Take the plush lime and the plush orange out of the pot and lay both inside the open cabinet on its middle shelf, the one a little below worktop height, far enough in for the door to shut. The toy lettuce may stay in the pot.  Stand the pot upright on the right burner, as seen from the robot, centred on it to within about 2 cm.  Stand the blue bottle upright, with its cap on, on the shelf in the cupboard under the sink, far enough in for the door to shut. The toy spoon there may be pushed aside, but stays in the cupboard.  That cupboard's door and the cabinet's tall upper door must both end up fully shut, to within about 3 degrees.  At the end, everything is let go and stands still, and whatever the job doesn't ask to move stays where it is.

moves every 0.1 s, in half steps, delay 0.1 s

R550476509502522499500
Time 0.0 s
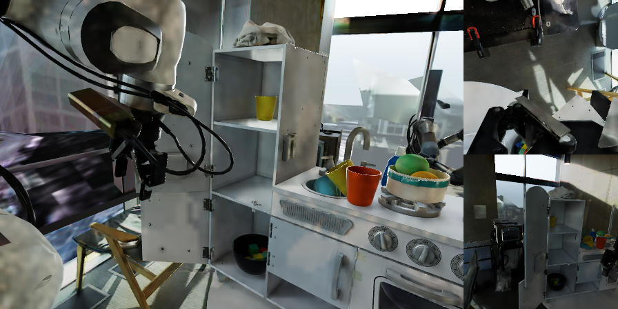C513 R454551376477596514426474562088e409479263

R600454515505544497500
R644432522507564496500
R668418524507574496500
R676416526506576495500
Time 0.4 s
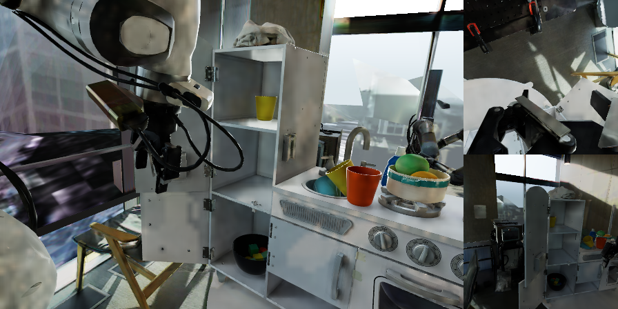C513 R469544378484596524444471577088e407477268

R677416528503576497500
R677420528502576499500
R679422531504578501500
R677428530505578504500
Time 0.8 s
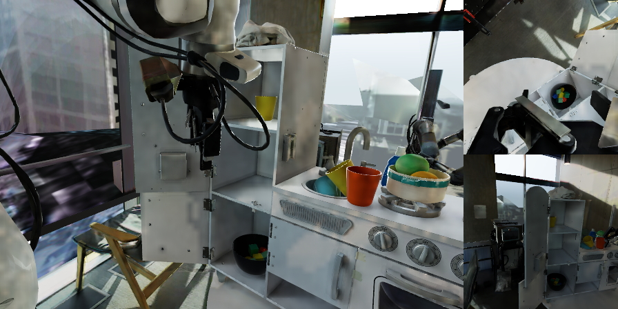C513 R493532382496595532476468592088e407471279

R675434530507578506500
R668442532509578513500
R662446532510578516500
R657452535513576521500
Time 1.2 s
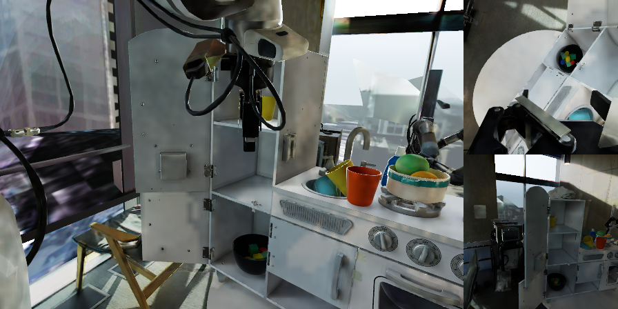C513 R517524384507593536514464592088e415465290

R652456537516576524500
R647464538519574527500
R643468537521574527500
R640472536522572530500
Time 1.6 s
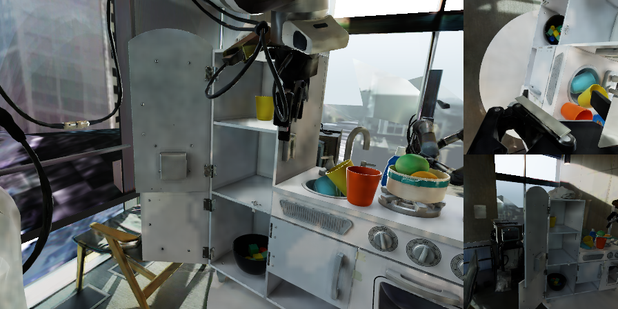C513 R537519388511591540551460576088e426461301

R636476535522572530500
R631478535524570532500
R628482534526570533500
R625484536528568533500
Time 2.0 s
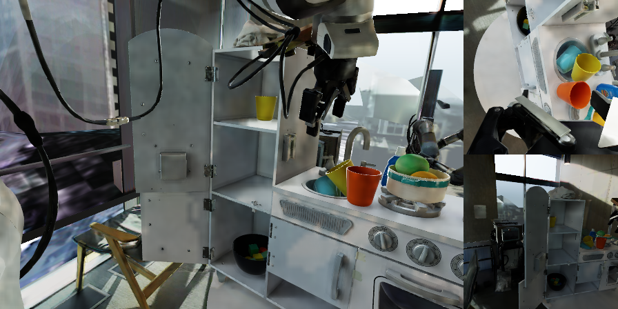C513 R555518392513588546579463549088e437460309

R624488533529568534500
R622490533529568536500
R620492532529568536500
R620492532531566536500
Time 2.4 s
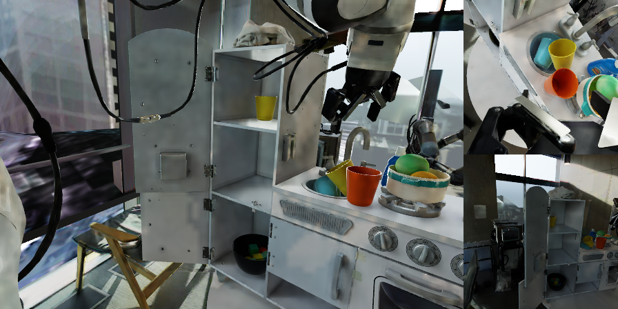C513 R570518395515583553595474514088e449461315

R617490533531566536500
R618490531531566536500
R620490532531568535500
R620490532531568535500
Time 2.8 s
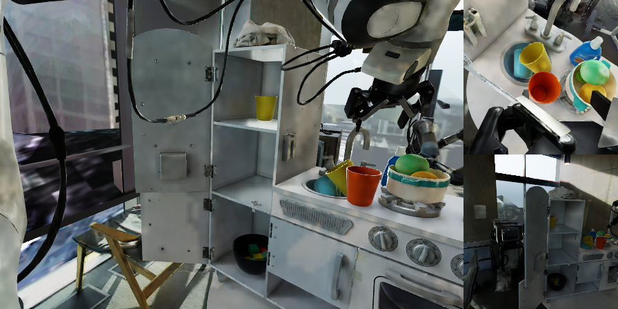C513 R586519398519578559597492479088e459465320

R620492532531568535500
R618492531531566536500
R620492530531566535500
R591490523524548526500
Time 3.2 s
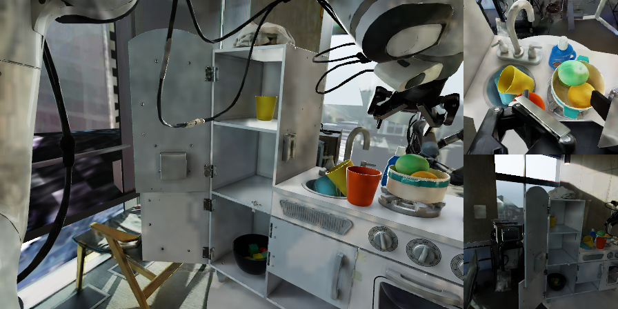C513 R601520402526573563585513449088e468469325

R561488518514528515500
R536484513508514507500
R522480509508508502500
R515480507506506502500
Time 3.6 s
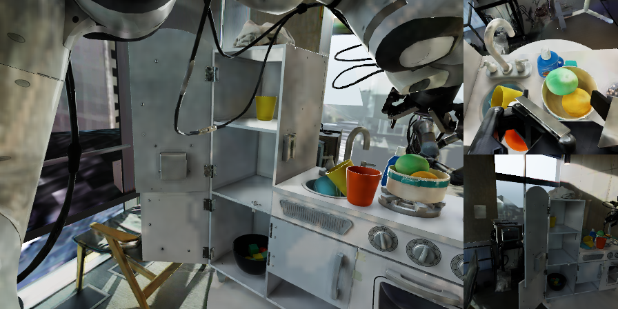C513 R607520403529572563578520441088e473472327

R511482503506506502500
R510488503
R506494502
R503500503
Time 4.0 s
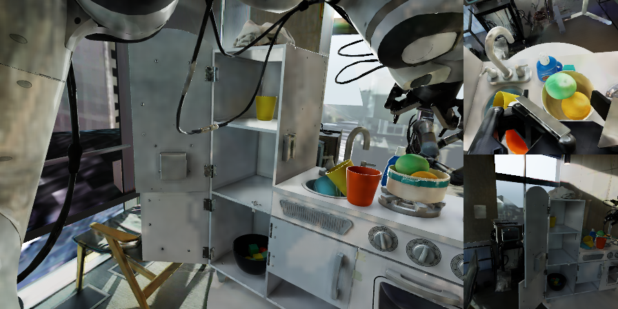C513 R608518404530571564577522440088e473472328

hold
hold
hold
hold
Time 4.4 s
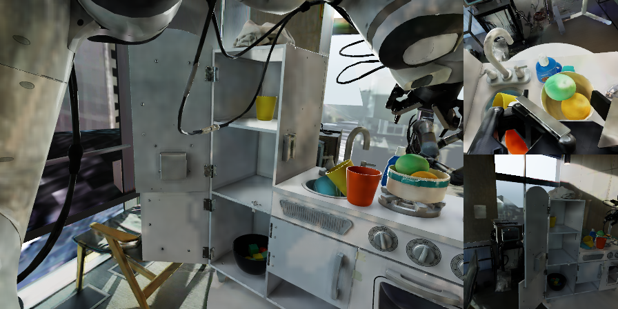C513 R608518404530571564576522439088e474473328

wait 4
R507526506
R517550512
R526574518
R535588521
R539590524
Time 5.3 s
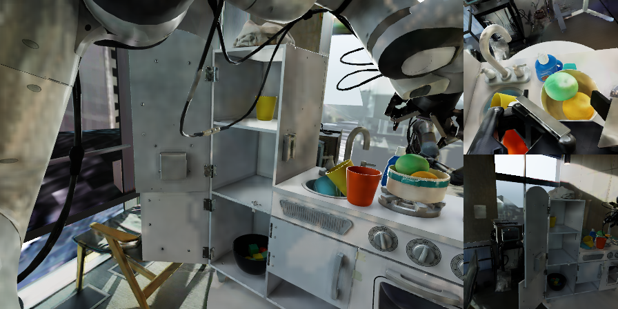C513 R610526406529572564575524439088e477475330

R540586527500498494500
R535570529500498494500
R530556532500498494500
R524546537500498494500
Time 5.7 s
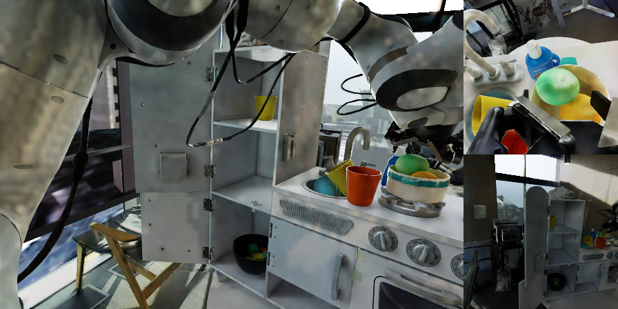C513 R614539409529572563575524438088e482480333

R521540540500496492500
R518526530500496492500
R515514519500496492500
R512504508500498494500
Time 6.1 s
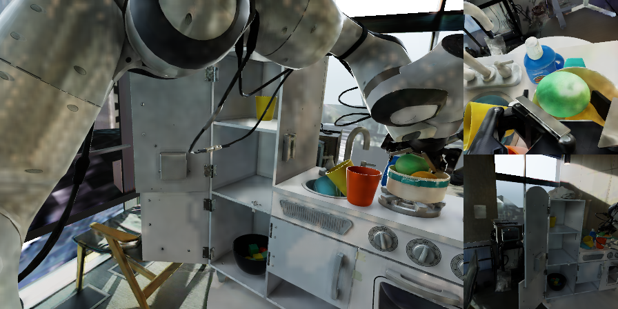C513 R615544414529572563575524438088e484483336

R510498501500498494500
R508496500500498494500
R508498500500498494500
R506500500501498496460
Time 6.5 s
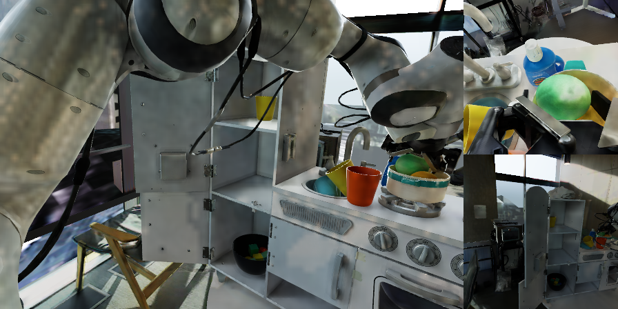C513 R616544414530572563576523439088e485483336

R504502501501498498460
R502502499501498498460
R502502499501500498460
R502500499500500500460
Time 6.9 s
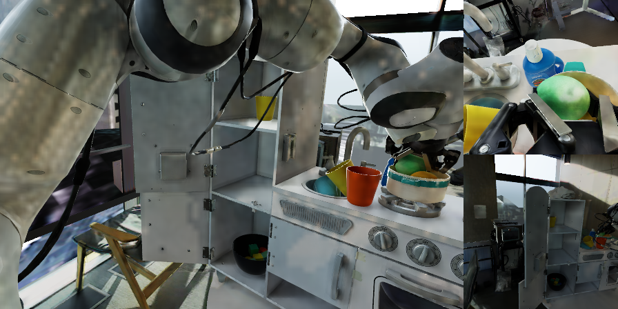C513 R617544415530571563576522439057e485483336

R501500498500500500460
R498500499500500500460
R498500499500500500460
R490448491
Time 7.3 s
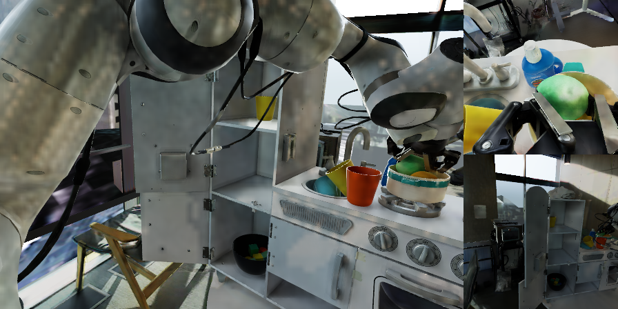C513 R617544415530571563576522439057e485483336

R481398480
R440372469501496498490
R398368459499492498490
R346408456497488495490
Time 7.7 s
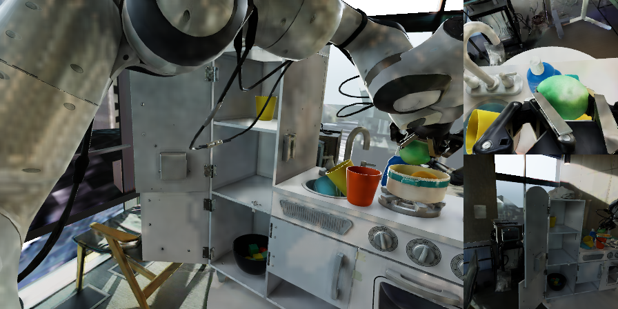C513 R616529414533568566578519441057e480479333

R308454452493484494490
R282492453493480489490
R272512452493480488490
R268518451496482486490
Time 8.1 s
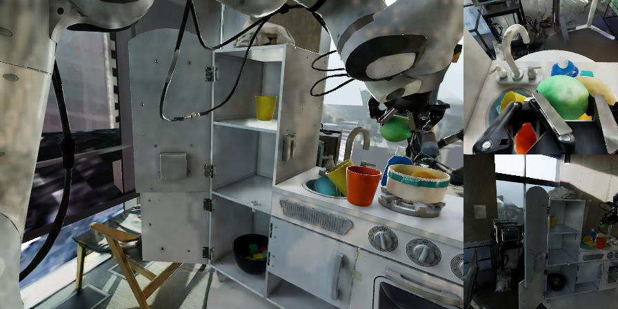C513 R594520411531567568584513448057e463467325

R269518449498482485490
R272522454501480484490
R274526461503480482490
R280542475506480481490
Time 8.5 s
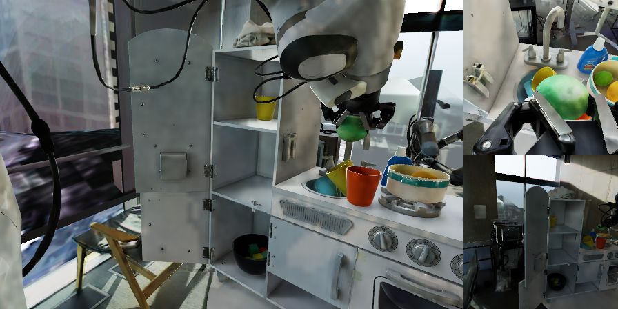C513 R566521409530564571590505457057e443461313

R287554486506480481490
R300574505508478481490
R313588517512478483490
R336600532513478483490
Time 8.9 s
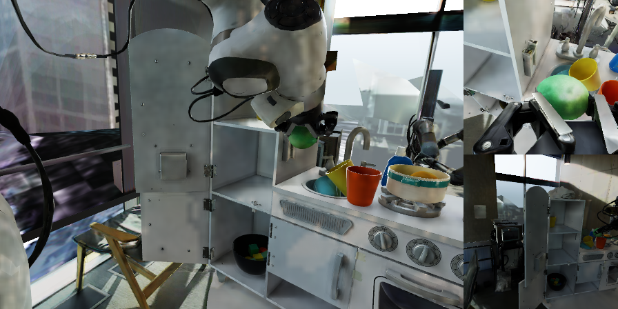C513 R539529412528557578595498467057e431460303

R356610542513478485490
R376614552515478486490
R394616560515480486490
R410618575515480486490
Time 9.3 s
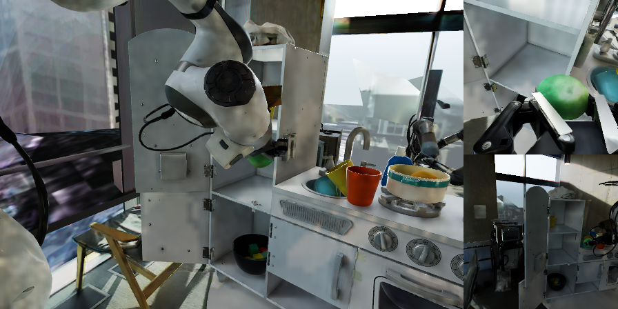C513 R519545422524547585597493477057e432460303

R418620590516480488490
R441610605514482489490
R461598616513486491490
R493576627510490495490
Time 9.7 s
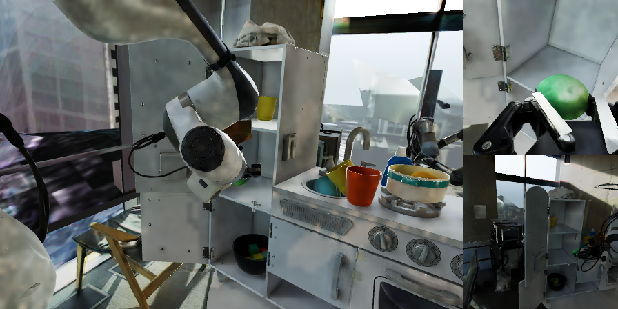C513 R507561435518539590598489485057e439461315

R515558636507494496490
R533546641505496497490
R540538644
R544536645504498499490
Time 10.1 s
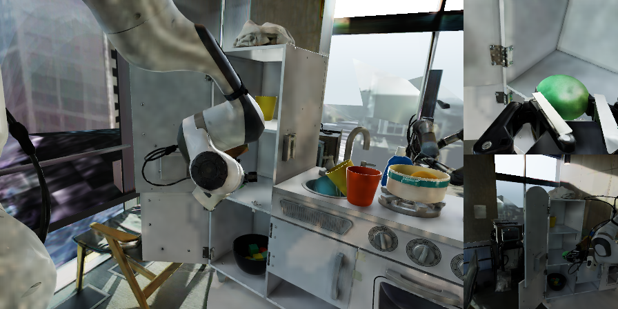C513 R510568454517535592598487487057e449465332

R546538645
R544538637502500499490
R541538627
R532538602500500500490
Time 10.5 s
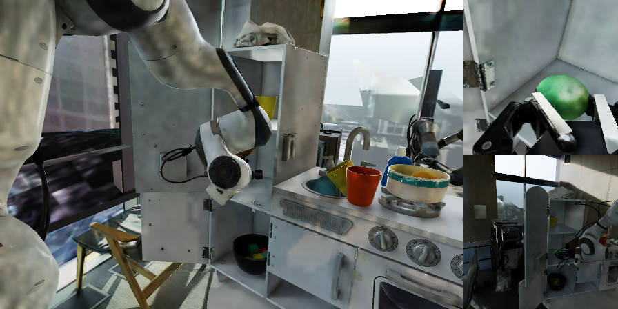C513 R516572474516532593598487488057e457472346

R526534581
R519536560
R514534550
R507524533
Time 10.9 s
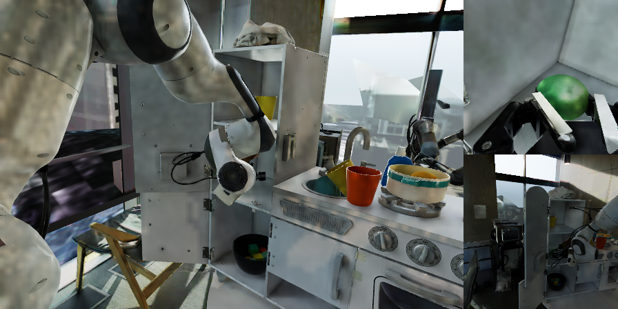C513 R519577484515531594598487488057e461479355

R502516521
R499506510
R499500504
hold
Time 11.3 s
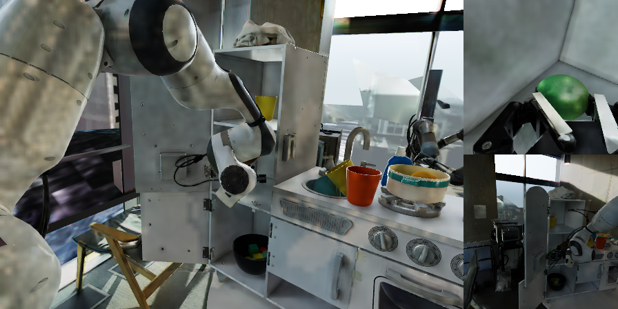C513 R520579487516531594598488488057e462482358

hold
R496500499498502499524
R496498499498502499524
R499498498498502499524
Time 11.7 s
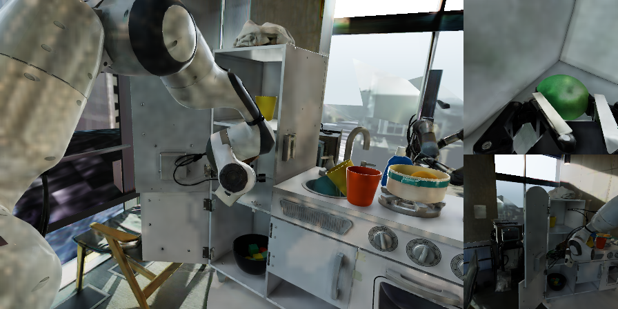C513 R519579487516533593598488487063e462482358

R501498496501500498518
R503496497501500498508
R503498497
R501498498
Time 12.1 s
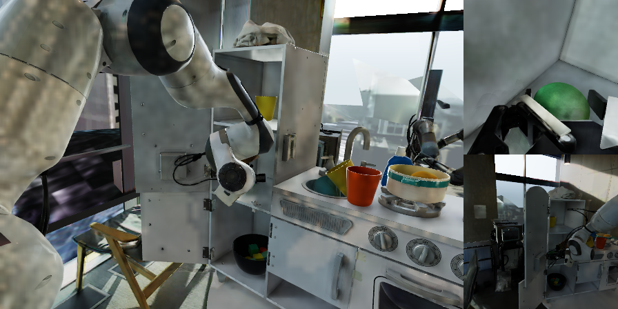C513 R520579487517533593598487487081e461482358

R496496499
R496496499
R496498499
R496498499
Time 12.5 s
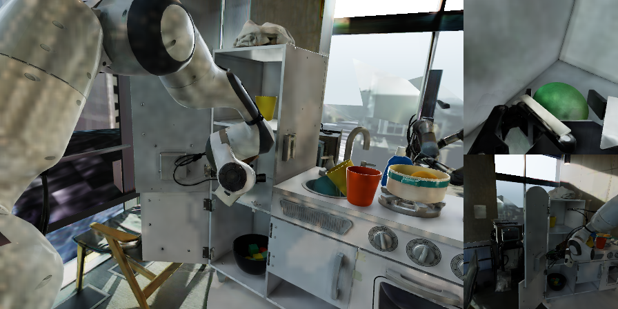C513 R520579487517533593598487487081e461482358

R499498498
R499498498
R489476453
R480454406
R464444362
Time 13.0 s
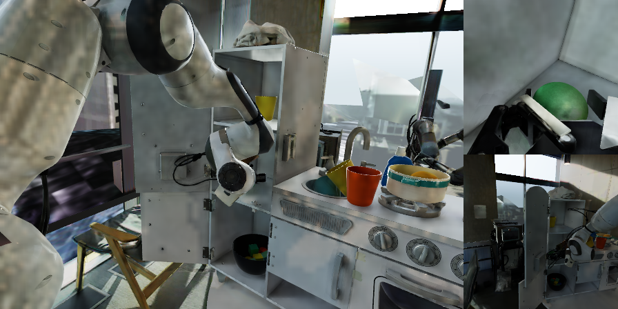C513 R519578484517533593598486487081e460479355

R452440333
R440446319
R431452314
R433450315499496502500
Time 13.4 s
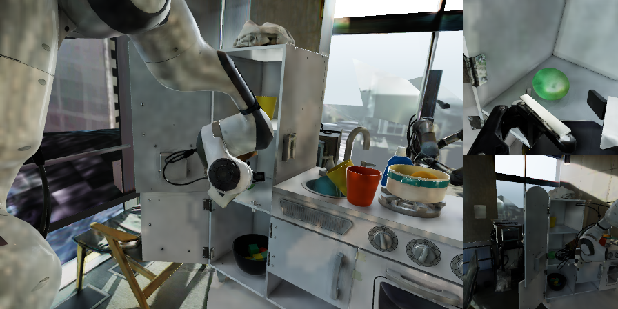C513 R515571462519534592598487485081e453469340

R438444318499498504500
R466422329494502507500
R490406338488508511500
R522390358479514515500
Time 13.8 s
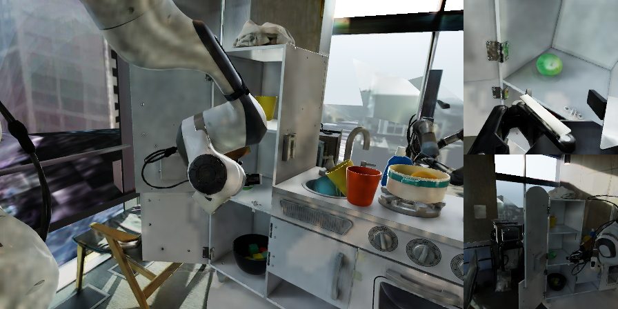C513 R510564438520538591598488484081e443462320

R545380378474518517500
R555384402476520516500
R555398421476520516500
R549416433479520515500
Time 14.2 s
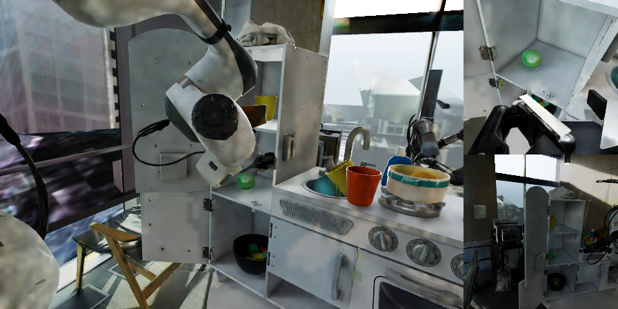C513 R518546422524550583597492478081e433460303

R549428440479520515500
R563426437475522515500
R580420430473524515500
R602420426470526518500
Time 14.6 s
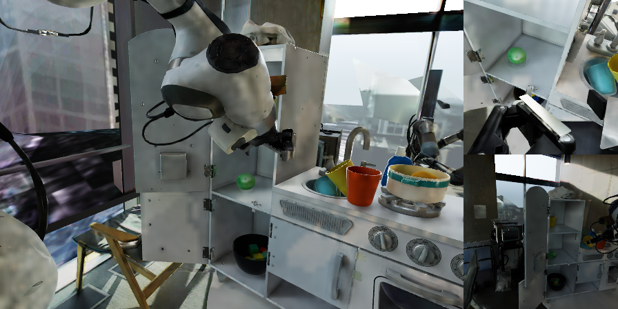C513 R527535413527561575595495470081e428461297

R622418428467528519500
R645430441467528519500
R662444455467528519500
R677470474468524517500
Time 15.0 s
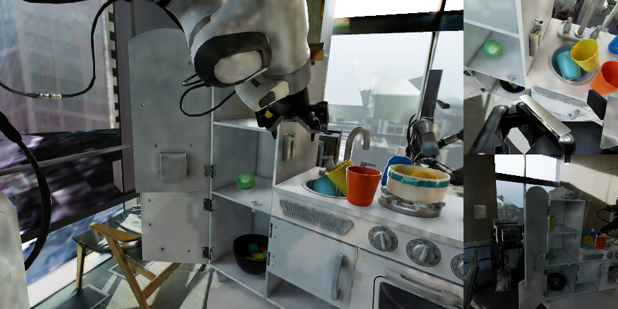C513 R543523401530573561591496460081e426461302

R689490488468522517500
R698508501470520518493
R704518509472520517493
R707520512473520515492
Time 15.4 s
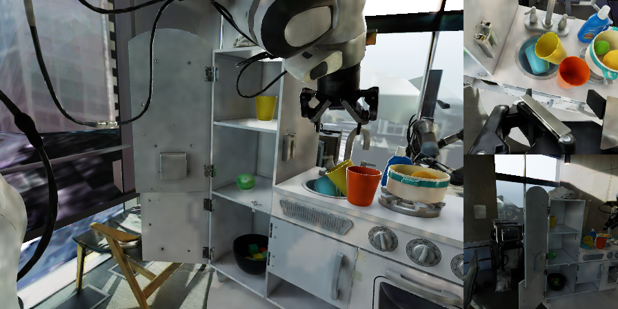C513 R567521397530583547588496452073e441461313

R708522510473520515500
R698526509473520513500
R692530508475520513500
R677546509473520513500
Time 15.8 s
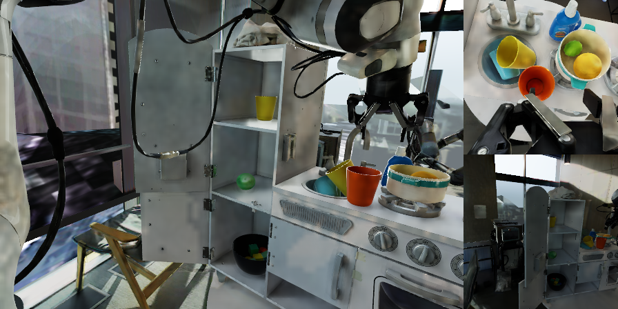C513 R591525397528590535584495446071e463467324

R666560510474520511500
R624550510479516508500
R587534509486512504500
R553514505491510502500
